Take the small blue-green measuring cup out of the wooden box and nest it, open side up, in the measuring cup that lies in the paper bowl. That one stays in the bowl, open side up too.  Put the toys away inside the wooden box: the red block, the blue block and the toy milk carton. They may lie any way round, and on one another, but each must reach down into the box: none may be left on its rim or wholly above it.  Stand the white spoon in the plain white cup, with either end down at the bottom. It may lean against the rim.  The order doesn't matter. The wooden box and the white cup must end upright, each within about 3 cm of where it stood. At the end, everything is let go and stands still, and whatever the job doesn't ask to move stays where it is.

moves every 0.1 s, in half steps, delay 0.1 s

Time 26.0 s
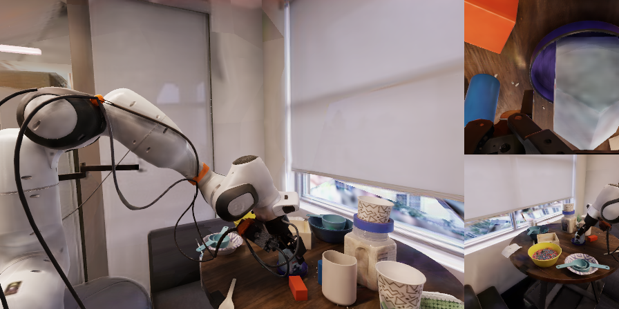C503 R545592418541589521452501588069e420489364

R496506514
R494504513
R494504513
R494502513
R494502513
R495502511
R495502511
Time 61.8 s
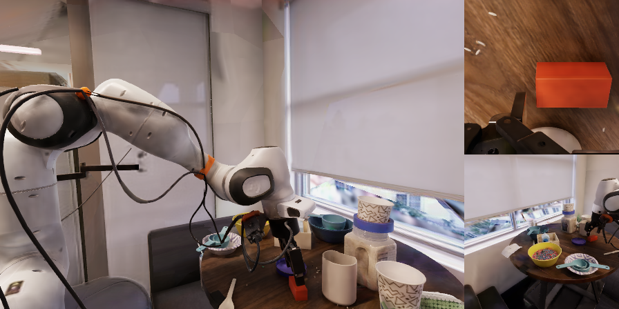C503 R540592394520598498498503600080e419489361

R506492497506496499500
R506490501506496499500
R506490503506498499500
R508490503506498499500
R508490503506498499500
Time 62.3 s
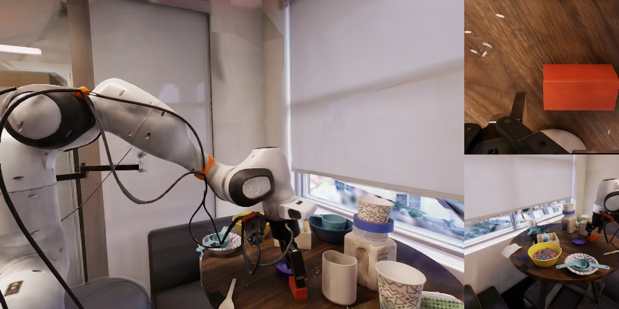C503 R540592393520598499498502600080e419489361

R508490503
R506492503
R503496504
R503498506
R501500504
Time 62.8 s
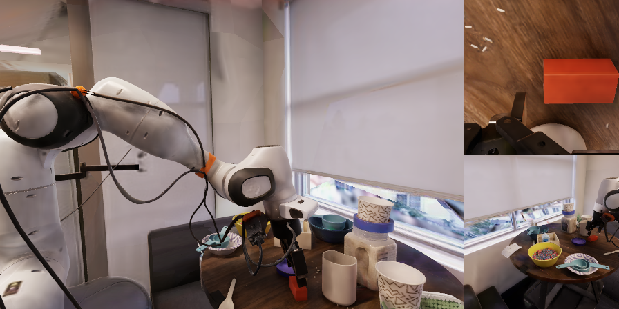C503 R540591393521598501497500600080e419489360

R502500502
hold
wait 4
R504514501
R504526501500498500500
R504534501
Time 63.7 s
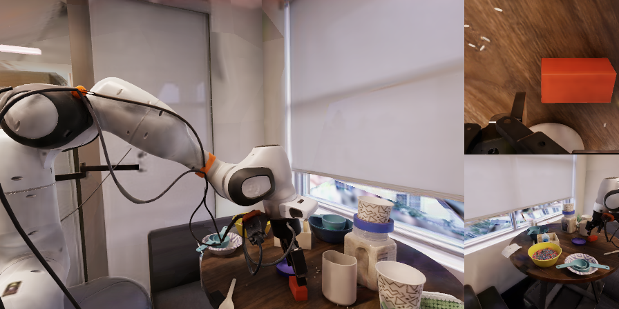C503 R541591393521598501497500600080e419489361

R502538500
R500534500
R500530500
R498526500
R498526500
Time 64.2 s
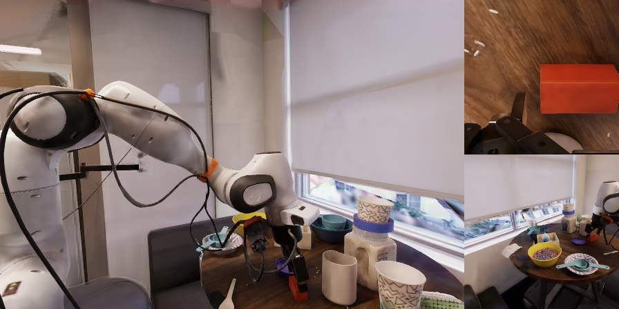C503 R541596394521598501496500600080e421490362

R498524498
R498522498
R498518500
R498516500
R498514500
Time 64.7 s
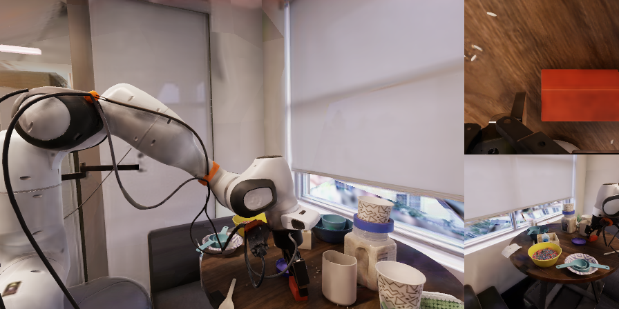C503 R542598393521598501496500600080e422490362

R496512499
R496512499
R496512499
R496510499500498500460
R498506500500498500460
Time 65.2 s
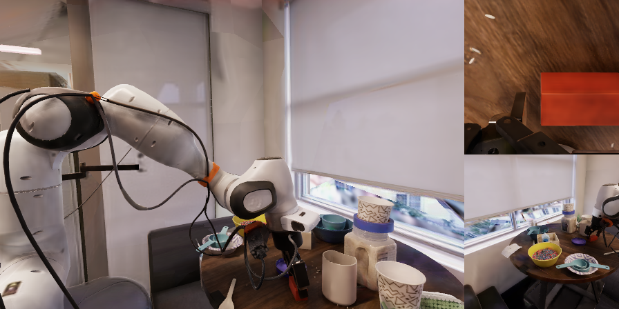C503 R541599394521598501496500600078e422490362

R500504500500500500460
R500500498500500500460
R500500498500500500460
R500500498500500500460
R500472500500498500460
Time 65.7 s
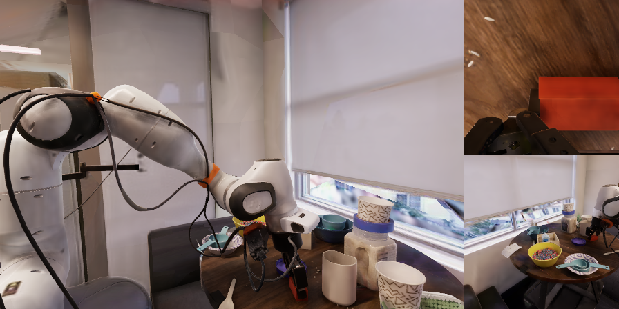C503 R541600394521598501495500600060e422490362

R502442502500494500490
R505422521500480500490
R505410539500468502490
R504420561499460504490
R506434577498456504490
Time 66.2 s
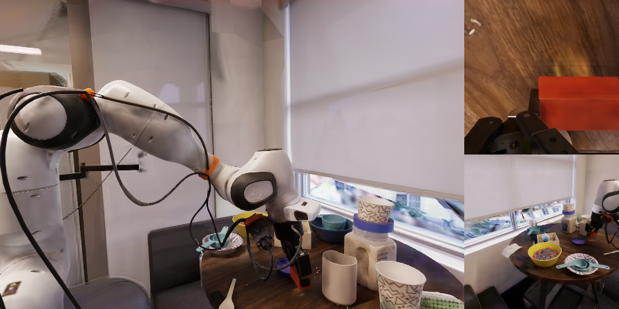C503 R543590397522598505482499598060e421490362

R509450590498456504490
R514462595498454504490
R520472595498454504490
R524476596496454503490
R526478594496454503490
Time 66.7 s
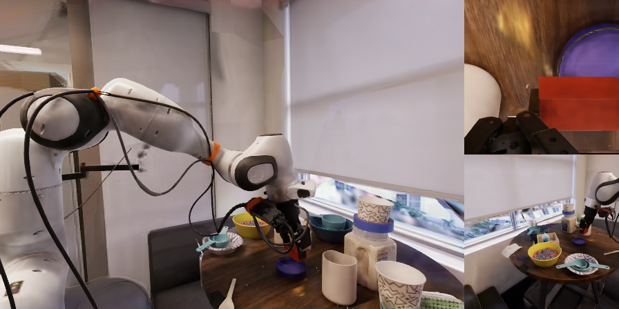C503 R545583414520597511454499589060e423491365

R526476596496454503490
R526474596498454504490
R526474598498454504490
R526474598498454504490
R528474598496454503490
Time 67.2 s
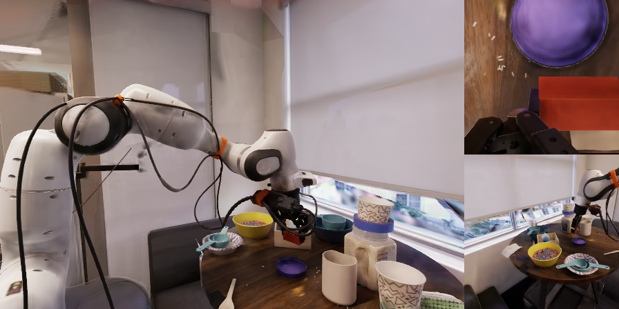C503 R548579431516597516430500572060e430494371

R528474598496454503490
R528474598496454503490
R527476600498454502490
R527478600498454502490
R523484574498468502490
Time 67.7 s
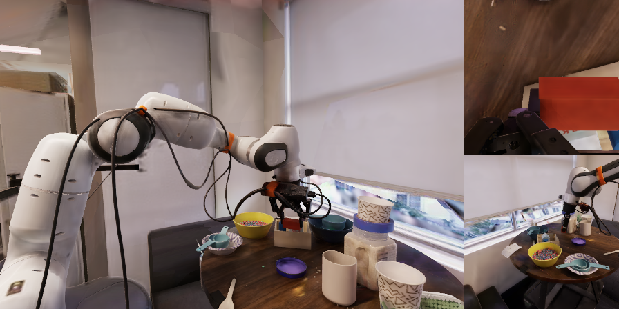C503 R551575448511597520412500548060e438499378

R522492565498472504490
R521496559496472503490
R519496559498474504490
R514496548498480502490
R511504538498486502490
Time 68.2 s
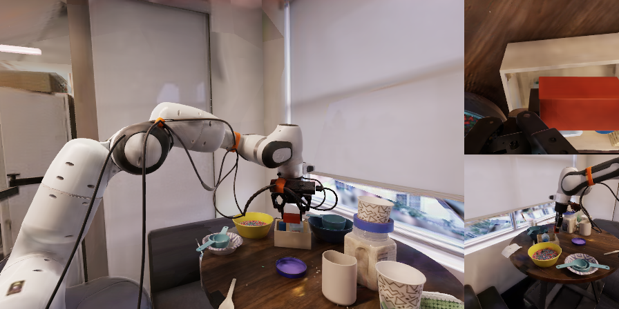C503 R554575458507598521405500532060e445505383

R509510527498488502490
R505512521498490504490
R502512518498492504490
R502512516498494504490
R500510516498494502490
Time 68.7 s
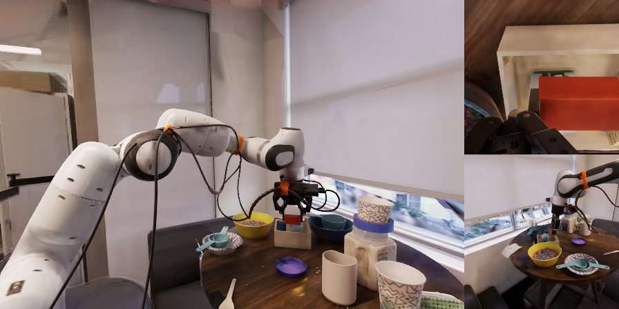C503 R555579461506598521403500526060e448508385

R500510516498494502490
R500506514
R500502512
R503496510
R503494508
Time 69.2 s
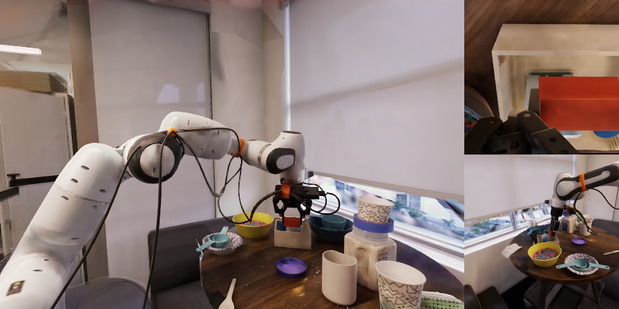C503 R555581462505598521403500523060e449510386

R501492508
R501494508
R499496506
hold
hold
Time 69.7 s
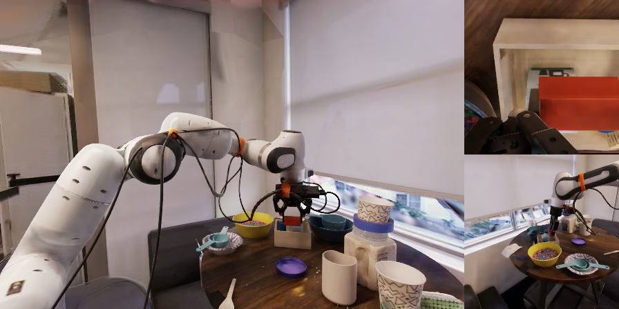C503 R556580463505598521403500523060e450510387

hold
hold
hold
hold
hold
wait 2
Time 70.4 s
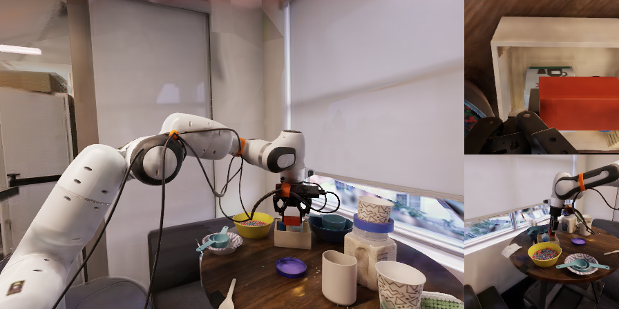C503 R555580464504598521403499523060e450511387

R501526496494500501490
R503546494490500503490
R504548497488500500490
R506550499492500501490
R508544499
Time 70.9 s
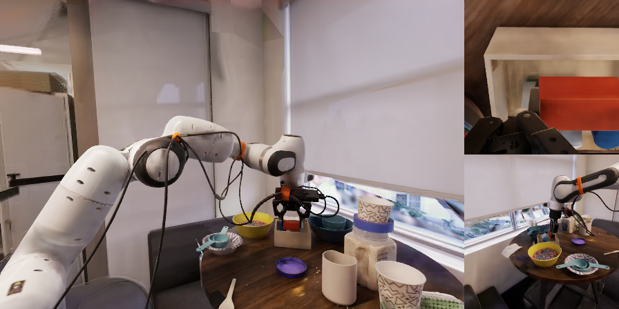C503 R555587463502599517403498523060e451513388

R510538497
R513532496
R512526498
R510524497
R508522497
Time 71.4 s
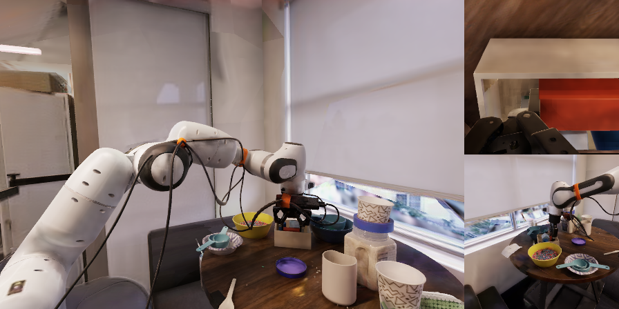C503 R555593464501599516403497523060e453515390

R507522495
R505520495
R505518495
R505514495
R505512495
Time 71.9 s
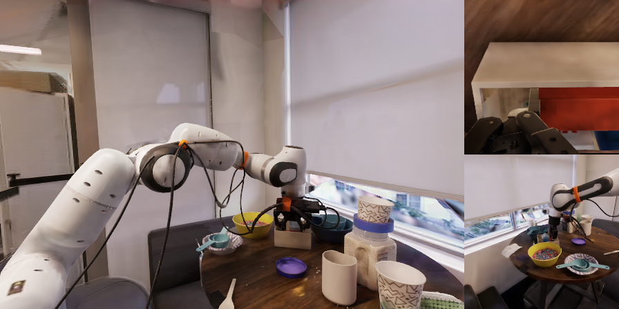C503 R555595464501599515403497523060e453515390

R505510495
R503508494
R503506494499500494514
R503506494499500494508
R501504494499500496508
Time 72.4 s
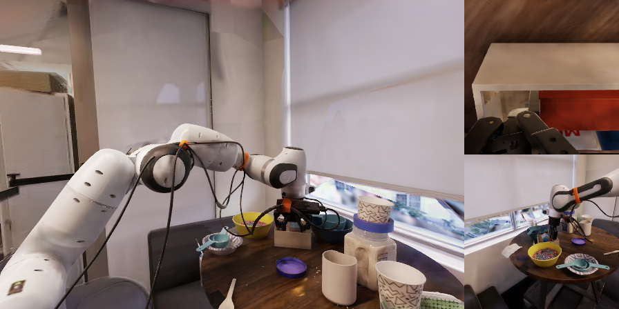C503 R556596464502599516403499524064e453515390

R497500494
R497496494
R495494495
R497494496
R496496498
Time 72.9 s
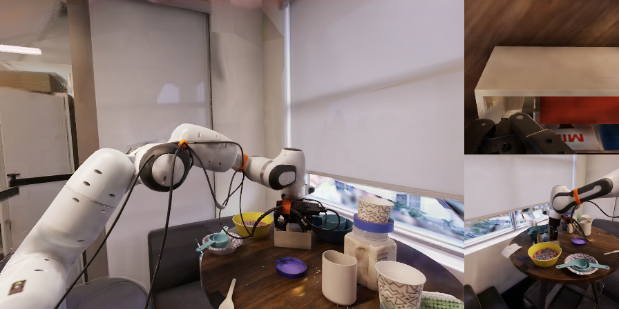C503 R556597463503599515403500524068e453515390

hold
hold
hold
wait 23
R502472502
R502442502
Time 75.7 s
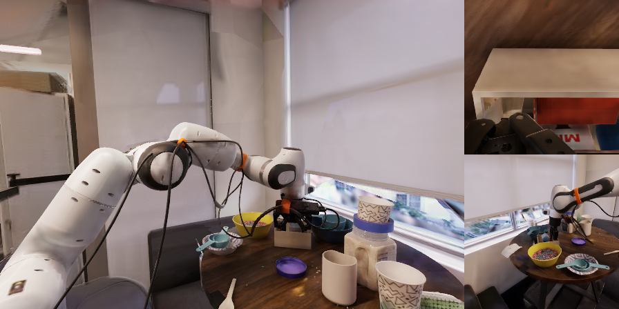C503 R556596463504599515403500524068e452514390

R495420495494498501500
R486406486489498505500
R464418467481500508493
R446434451475500509493
R432456435473500509490
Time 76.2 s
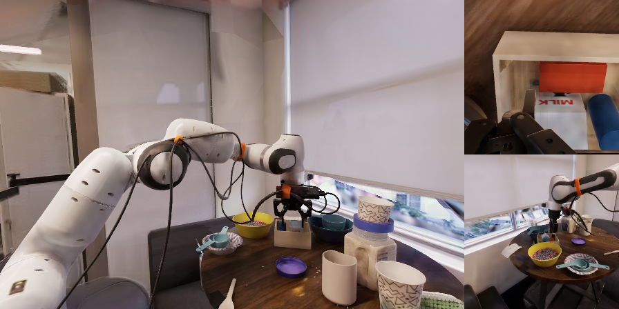C503 R554583461503600509402501521060e451513390

R423470428470500510500
R415482421470502510492
R410490414468502510500
R407496411468502510492
R403498411470500510500
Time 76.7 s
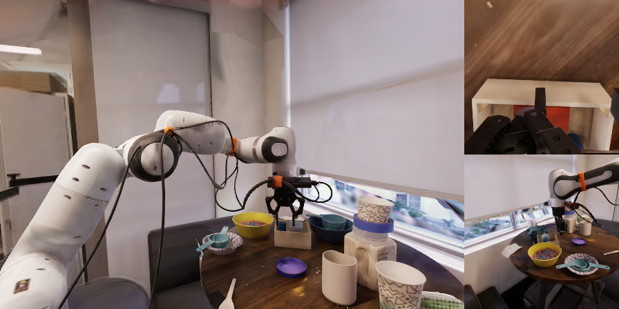C503 R544579450499599490402501520052e446508389

R401500411470500510493
R401502409471500508500
R399506408471502508492
R399508410471502508495
R399510410471500508492
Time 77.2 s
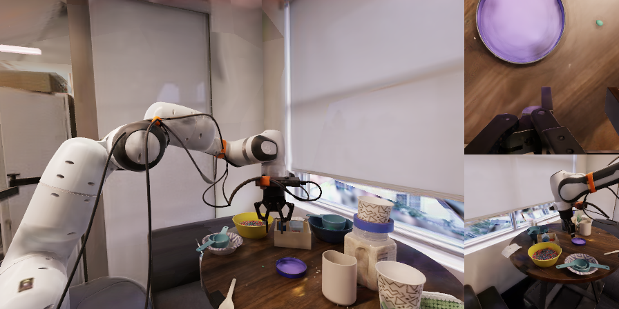C503 R531581437495596472402501519040e439502386

R401512411471500508500
R401512411471500508500
R403514411471500508500
R403514411471500506500
R404514413469500506500
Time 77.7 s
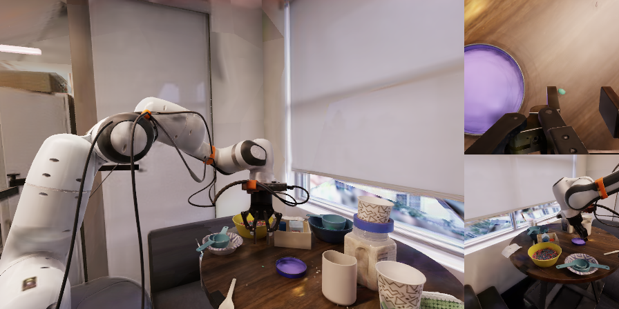C503 R519585424491588454402500518035e433498383

R408514418471500506500
R415510425475500505500
R426508434479500503500
R442500450486500502500
R447498455490500503500
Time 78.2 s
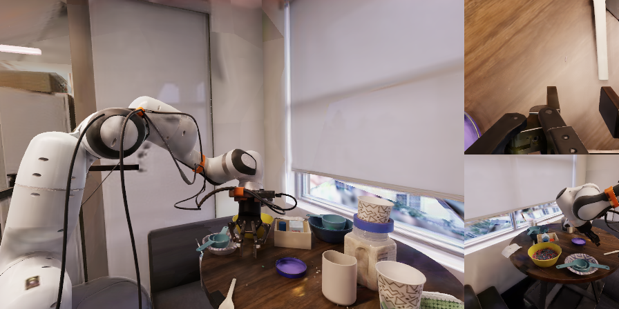C503 R508589413490580441401500517035e429496381

R451496459490502503500
R452496462490502503500
R456496464490502501500
R460496469492500501500
R460494469492500501500
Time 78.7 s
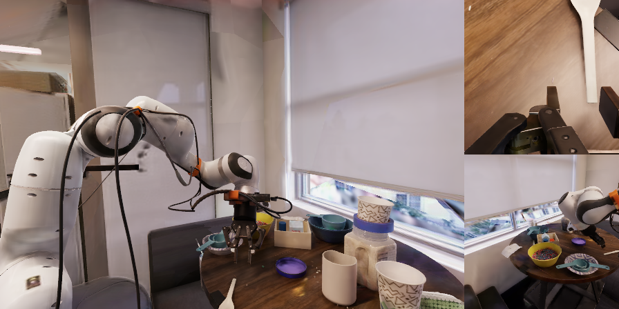C503 R505590409489577437401500517035e427495380

R459494471492500501500
R459494471492500501500
R465492475494502501500
R469490478
R472488480
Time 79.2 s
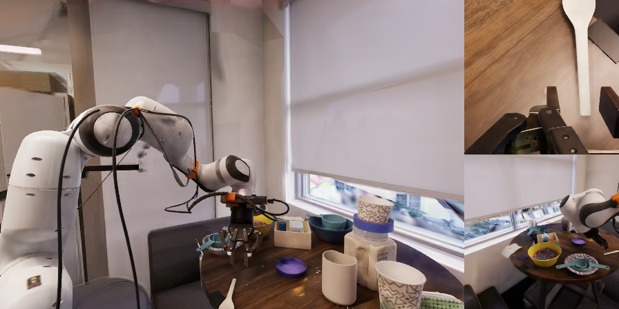C503 R502591407489575435401499517035e426494380

R474488483
R474488483
R474488483
R477490487
R485492492
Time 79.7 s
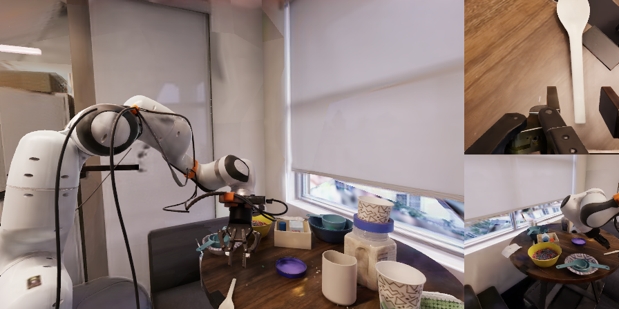C503 R500590405488574434402499518035e425494379

R490496497
hold
hold
R504504501
R506504503
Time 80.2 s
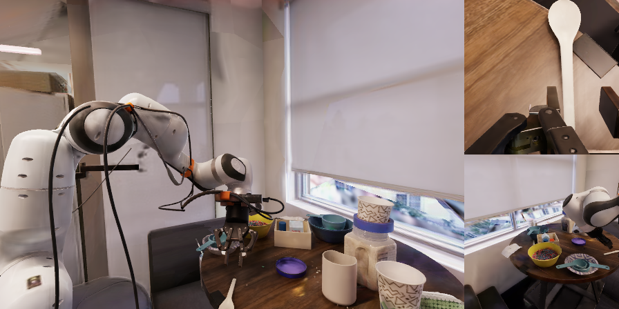C503 R498589405488574434402500517035e424493377

R506504503
R506504503
R506504503
R506504503
R506504503
R506502503
R506502503
R506500503
R505500505
R503500504
hold
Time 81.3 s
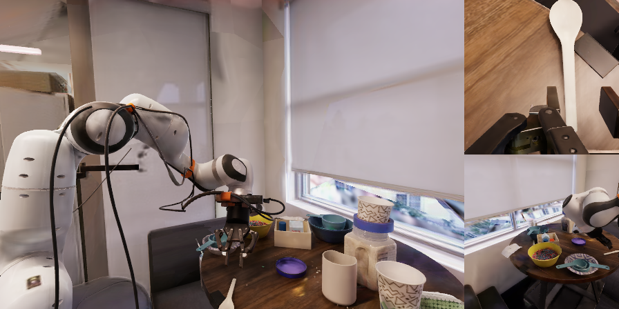C503 R499589405488574434402500518035e424493378

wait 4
R497514494500498500500
R495528489
R494528487
R492534483
R492532483
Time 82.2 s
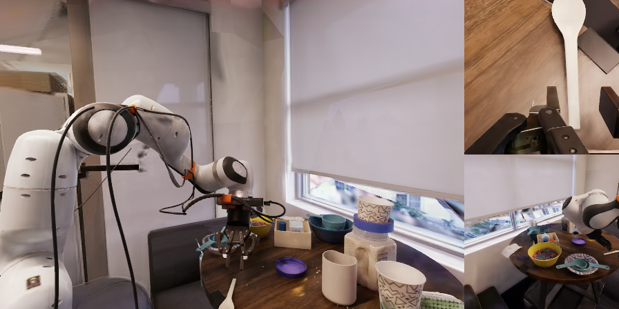C503 R499593404488574434401499517035e425493378

R492532483
R492526485
R492522485
R494520485
R494520485
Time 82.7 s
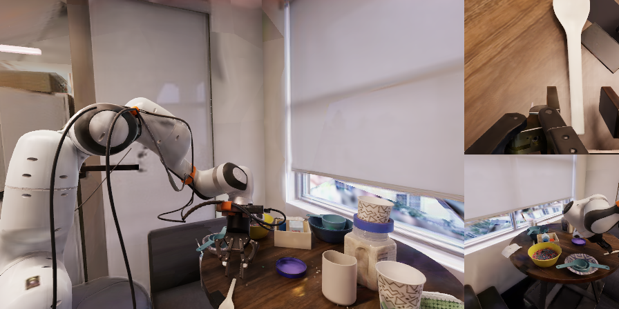C503 R499597403488574434401499517035e425494378

R494518487
R494516487
R493512489
R493510489
R495508491
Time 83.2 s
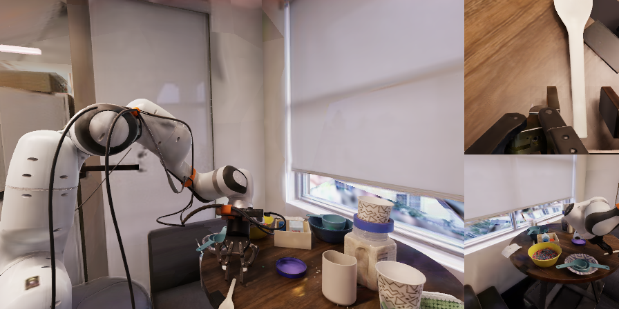C503 R499599402488574434401499517035e426494378

R495508491
R495506491
R495506491
R495506491500498498464
R495506491500498498464
R495504491500498498466
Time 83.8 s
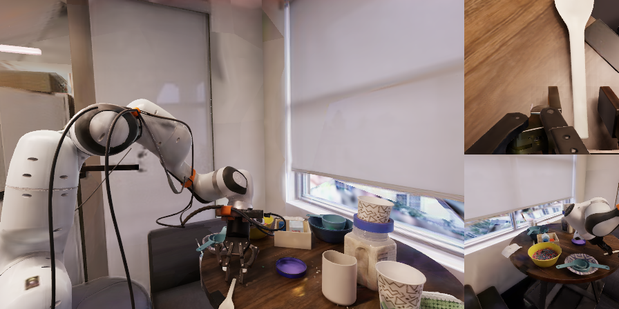C503 R499600402489574434401499516024e426494378

R495500493500500498475
R493500495502500500484
R492500497502500500490
R494500497502500500490
R496500499502500500490
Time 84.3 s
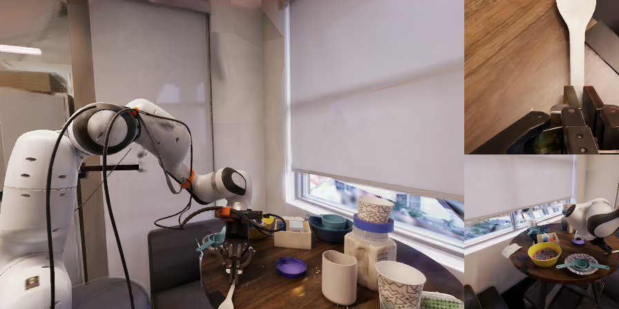C503 R498600401490574434401500516009e425493378

hold
hold
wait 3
R500470502
R502442502504500501490
R514418504516500498490
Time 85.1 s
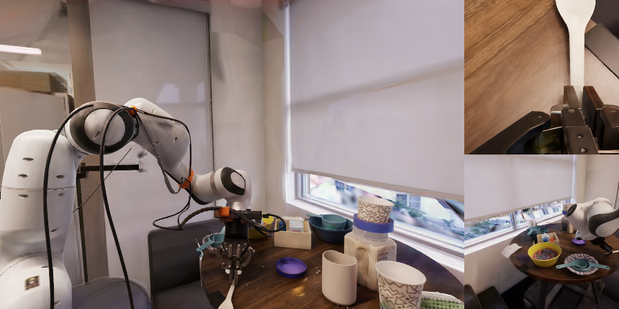C503 R498599401490575434401501516009e423492376

R524400503524498499490
R538398503532498500490
R548404502536496501490
R558416501536496501490
R566426502536496499490
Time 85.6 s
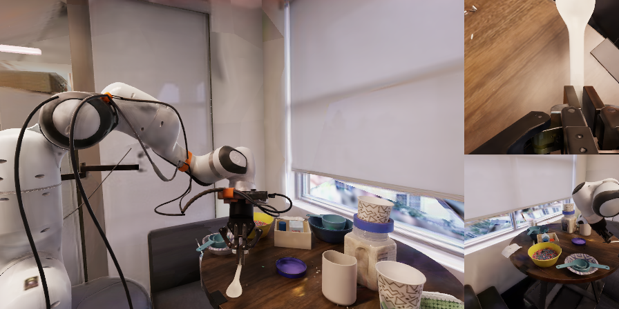C503 R505582401494586449401502515009e418490368

R572432505536496499490
R574434507536494501490
R575434510536494501490
R577434510536494499490
R579434510536494499490
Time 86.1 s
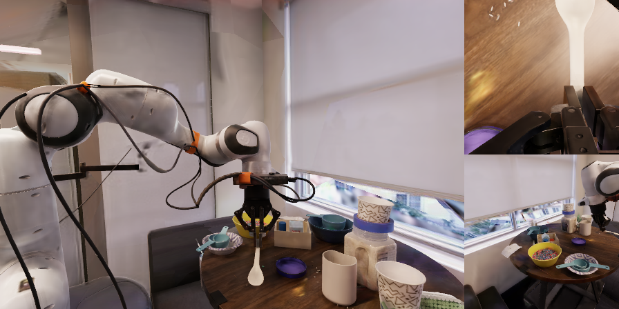C503 R518570400497595470401501514009e416489364

R579432510536494499490
R581434510536494499490
R583436511536492499490
R589440513536492499490
R593444514534492500490
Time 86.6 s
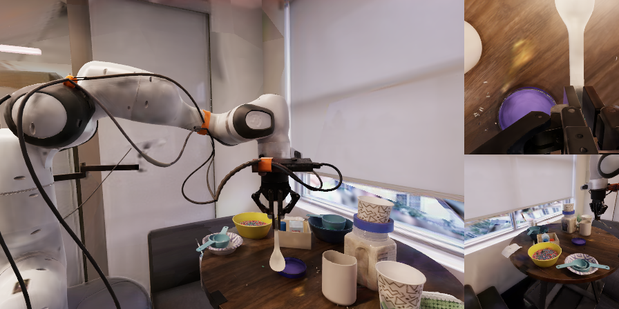C503 R531558400500600494401501513009e419489362

R599448515534492500490
R601452513534492500490
R603458513532490500490
R603460511532490500490
R575474512522490503490
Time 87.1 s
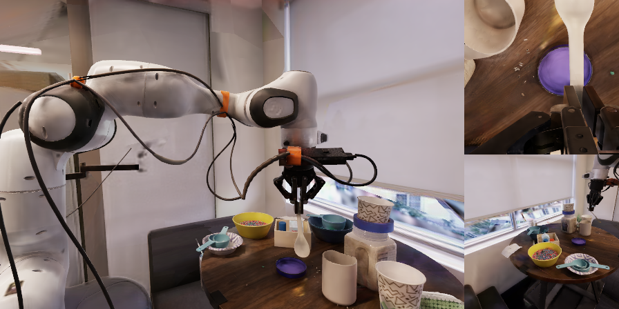C503 R547548400504598518401502513009e426491363

R571482513520490503490
R566488517520490503490
R564488516520490503490
R551494511514490504490
R545500508512490504490
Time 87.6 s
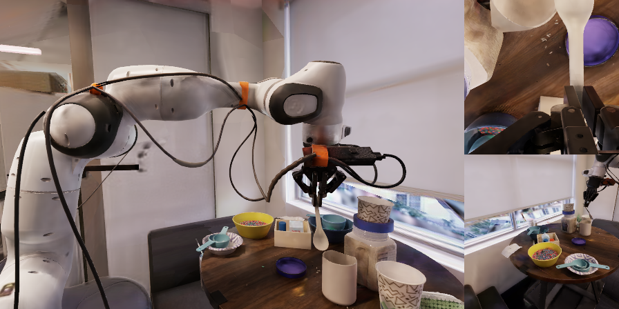C503 R557544400505595530401501512009e435495365

R541504511510490503490
R537506513510490503490
R533508510510490503490
R531508510510490503490
R529508510510490503490
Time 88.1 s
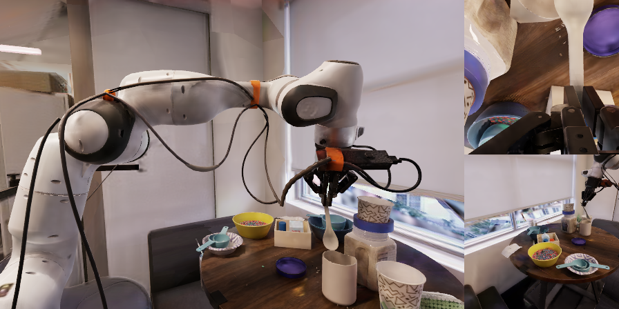C503 R563545400505593536401501512009e441498366

R527506510510490503490
R525506511510490503490
R519506510506490503490
R513506512504490502490
R509506511504490502490
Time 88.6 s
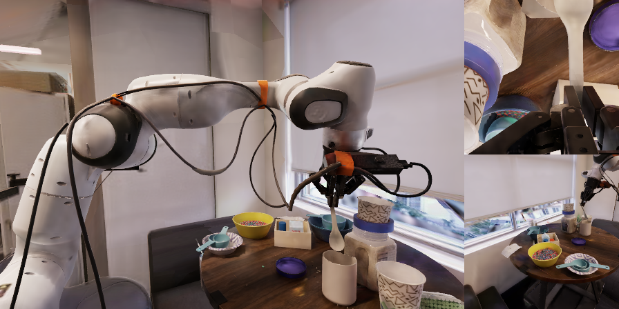C503 R566545400506592539401501512009e444500366

R504504513504490502490
R504504513503490504490
R505506511501492504490
R507504509502494502490
R507502507
